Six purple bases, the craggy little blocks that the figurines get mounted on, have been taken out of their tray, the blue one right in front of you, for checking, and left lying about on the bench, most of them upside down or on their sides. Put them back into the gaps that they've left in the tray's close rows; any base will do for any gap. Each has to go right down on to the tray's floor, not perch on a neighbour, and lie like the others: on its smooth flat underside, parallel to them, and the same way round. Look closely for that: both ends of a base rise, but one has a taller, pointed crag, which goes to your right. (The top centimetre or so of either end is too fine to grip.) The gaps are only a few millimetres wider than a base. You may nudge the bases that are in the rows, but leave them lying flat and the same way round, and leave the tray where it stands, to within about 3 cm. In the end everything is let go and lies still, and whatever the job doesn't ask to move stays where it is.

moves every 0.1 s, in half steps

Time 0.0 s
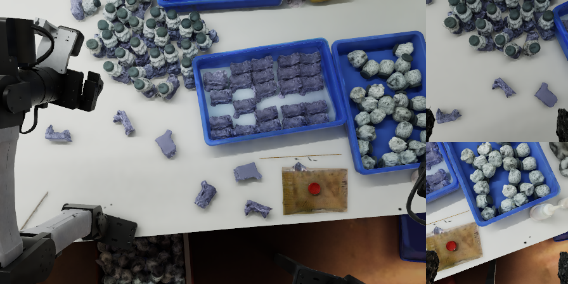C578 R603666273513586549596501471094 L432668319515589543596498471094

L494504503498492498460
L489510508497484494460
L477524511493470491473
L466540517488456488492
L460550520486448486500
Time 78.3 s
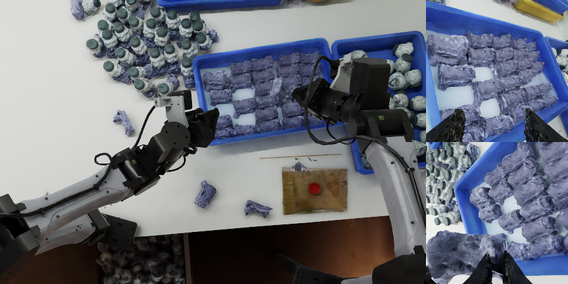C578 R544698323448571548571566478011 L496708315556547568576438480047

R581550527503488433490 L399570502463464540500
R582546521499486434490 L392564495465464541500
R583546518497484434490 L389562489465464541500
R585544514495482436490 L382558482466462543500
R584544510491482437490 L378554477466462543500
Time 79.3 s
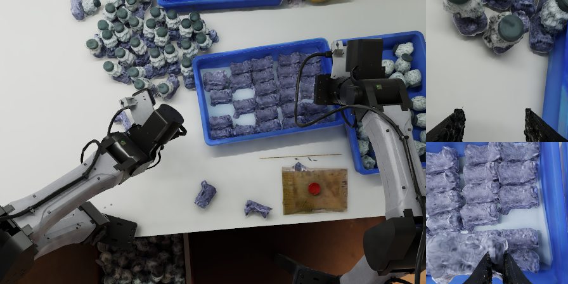C578 R562710330487590541599513503011 L465722314508581558590469530047

R564522499488488459490 L406524461477476536500
R563528499486490460490 L406522461477476538500
R560530497486490462490 L410520460477478538500
R557528502489492463490 L414518462479480535500
R552536499490494469490 L423520467480484531500
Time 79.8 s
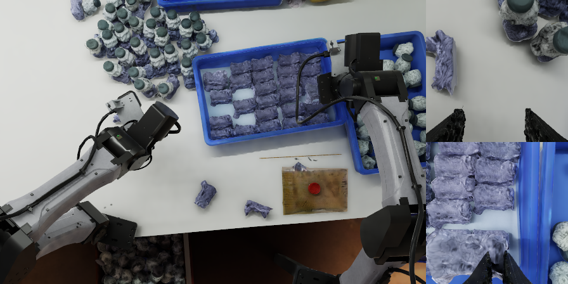C578 R568713332500593537599494515011 L454723311491586551587483545047

R546536497490498475490 L431522471484488529500
R542536498491500479490 L440522474486490526500
R538540499491502481490 L446522475485492524500
R536540499494502483490 L448522475485494524500
R534538497494504485490 L450524473485496524500
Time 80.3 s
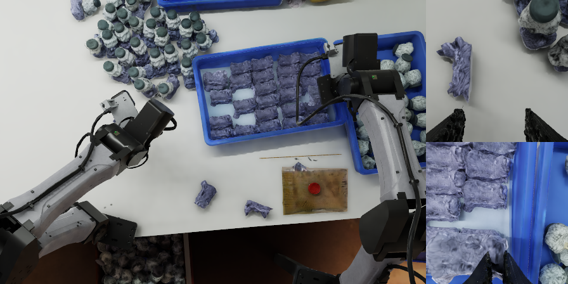C578 R570716332504593536598489519011 L450724311486586549586486550047

R531540494492506487490 L454524472485496522500
R531544490490508489490 L454526472485498522500
R529542488490508489490 L456526472485498522500
R529540488490508489490 L458524472487498522500
R529534490492508489490 L459524469485500522500
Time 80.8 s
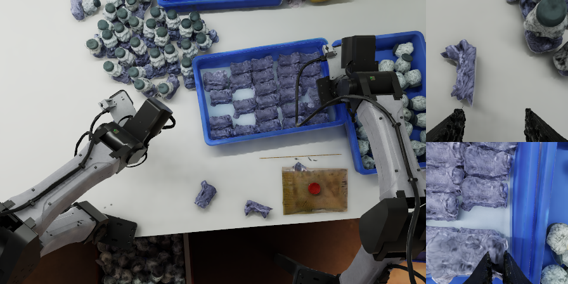C578 R571718332504594535597488519011 L449725311485586548585487551047

R529532492492508489490 L459524467485500522500
R529530492492508489490 L459524467485500522500
R525526492493506491490 L461524467485500522500
R517516494495504495490 L464522471487500520500
R510506497 L470516474488500516500
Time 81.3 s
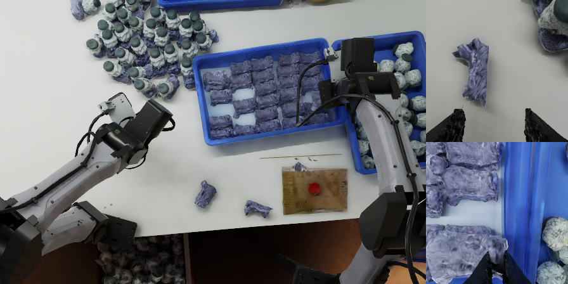C578 R574722331509594532597485517011 L446727309479587545585493552047

L481508482493502511500
L491504491497502507500
L495500495
L500500498
hold
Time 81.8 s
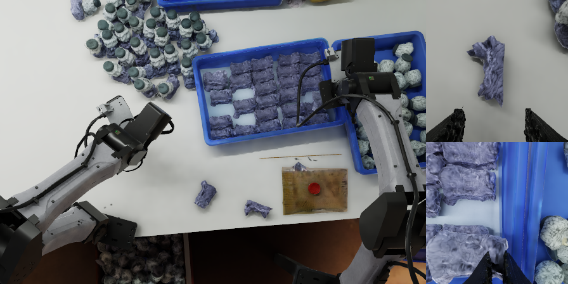C578 R574722330510594532597484517011 L444728307476587543585498552047

hold
L504498501
L504498501
L504498501
L502498502
L502498502
L502498502
L502498502
L502498502
hold
L502498502
L502498502
hold
R490506514502500500490 L503504508501504496500
R482514527506500499490 L504510516503508493500
R473528540506500501490 L503524522503508495500
R474534546508502501490 L504532530505506493500
R474520542508500501490 L508526527503506492500
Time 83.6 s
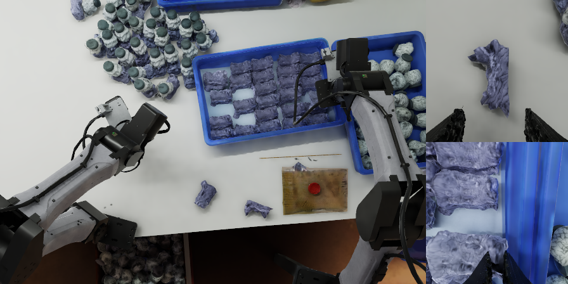C578 R574729333510595530597485516011 L442731309476586544587498550047

R476510530508500501490 L508532525501504494500
R481502523508500499490 L507534523499504494500
R484502518506500499490 L507538521497504494500
R486504512 L506534517497502494500
R485508508 L508530517497502494500
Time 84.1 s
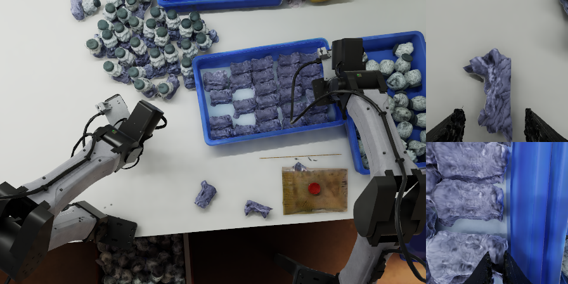C578 R573731335510594532598485516011 L440735311476586545587498550047

R485506508500498498490 L508528513497502494500
R485508506 L506528511497502494500
R486508504 L505528507495502495500
R486504504 L503528506495502495500
R486504504 L507522505495502495500
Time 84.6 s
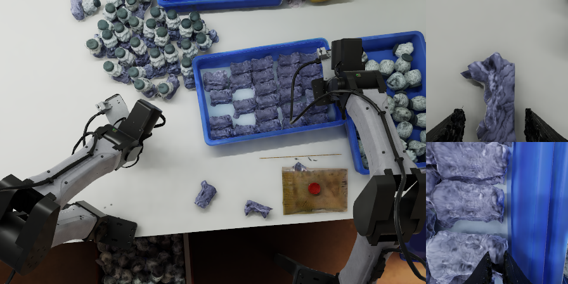C578 R573731335510594532597485516011 L439738312475586545586499550047

R486504504 L508518503495502495500
R486504504 L511514505495502495500
R486502504 L511514505495502495500
R486502504 L511514505495502495500
R491502505 L511512505497502494500
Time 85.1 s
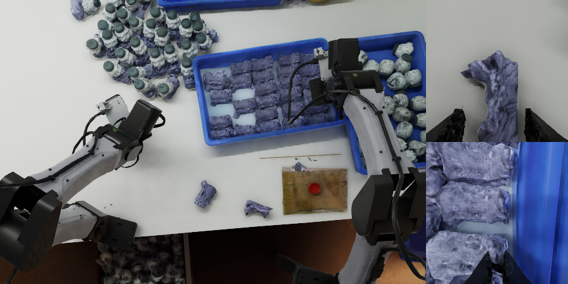C578 R572732336510594532597484517011 L439739312475587544586500550047

R496500503 L511508505
R502496502 L509504505
R504494501 L505502503
R504494501
R504494501
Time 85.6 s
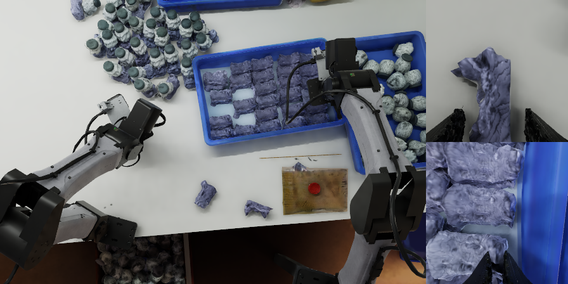C578 R570732336510594532597484517011 L440740313478587543587498550048

R504494501
R504496499
R504498499
R504500497
R504500497
R504500497
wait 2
R501500504502500502490 L500498500500500500462
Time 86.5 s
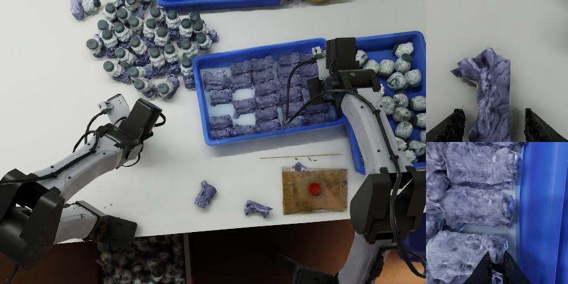C578 R571732336510594532597484517011 L440740313478587543587498550038

R498500512506500501490 L500498500500500500462
R496502517508500501490 L500498500500500500481
R495504521512500502490 L500498500500500500493
R497504523514500502490 L500500500500500500493
R499506520515500504490 L500500500500500500493
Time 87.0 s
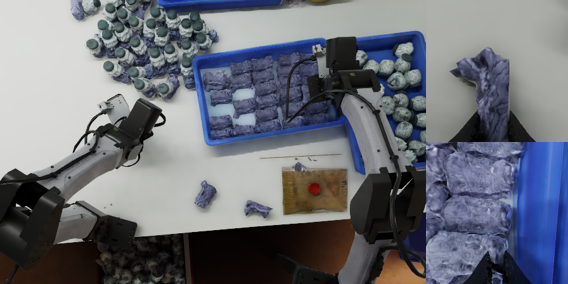C578 R570731338510593535597483517011 L440740313478587543587498550018

R500506516519498505490
R500502516523496507490
R496492517529496508490
R495478519533494507490
R496478517535494507491
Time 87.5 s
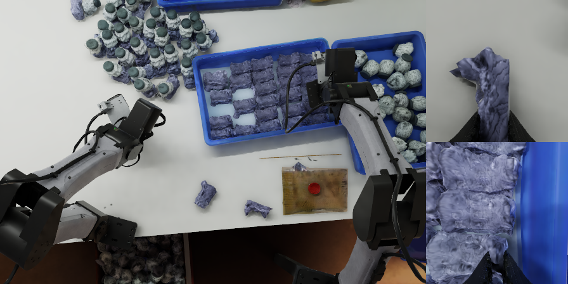C578 R571735338509591542597483515010 L440740313478587543587498550018

R498478516535492507491
R498480512533492507491
R499480508531492508491
R499484506525492505491
R499488504519492503491
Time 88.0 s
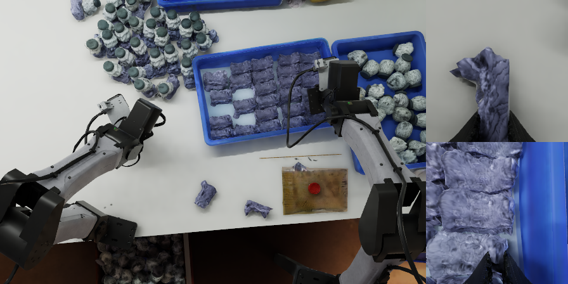C578 R571735337507584553598484514010 L440740313478587543587498550018

R498494502512492502491
R498498498508494503491
R499504494507494503491
R499504492505494503491
R499504492504494501491
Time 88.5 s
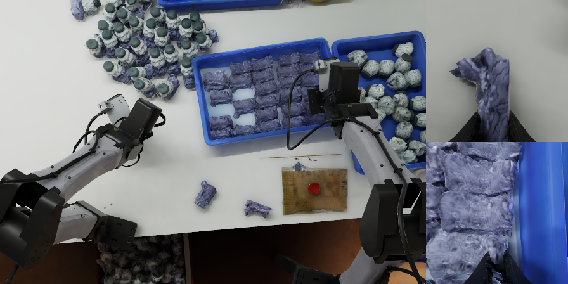C578 R571736338506583555598484514010 L440740313478587543587498550018

R499504492502494502491
R497504492502494502491
R497504492502494502491
R497504492502494502491
R499504492
R499504492
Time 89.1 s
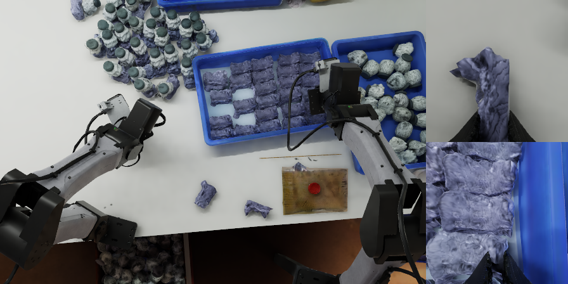C578 R571736338505583556598484514010 L440740313478587543587498550018

R499504492
R499504492500496500514
R499504492500496500513
R499504492500496500510
R498494500
R497486507506496501500
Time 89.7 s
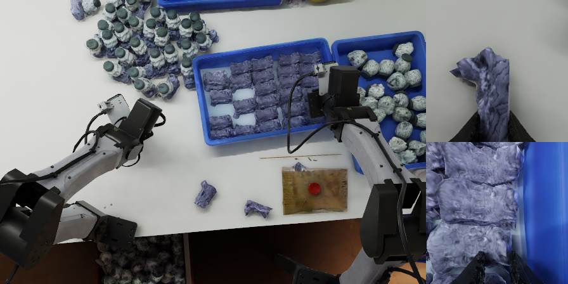C578 R571738336505584554597484516022 L440740313478587543587498550018

R497488507505498503500
R499488504 L500486502
R499488504 L500472502502500498490
R499488504 L505444507509502495490
R498490502 L510416511517504492490
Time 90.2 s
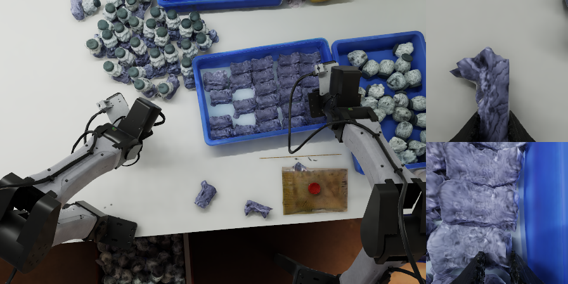C578 R571738336504584555597485517022 L440737314479587546587495549018

R498490502 L509426509515504494490
R498490502 L512446502508512501490
R500492502 L515466494501518510490
R500496502 L526474484497532521490
L538472482495540525490
